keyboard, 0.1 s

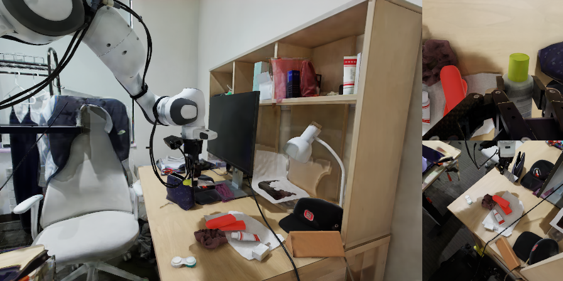R -63 271 761, 1 100 1, -38 -1 93, 35. Camera 426, 0 14 99, 100 -2 0

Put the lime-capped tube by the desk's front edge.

> a13 q1 x35
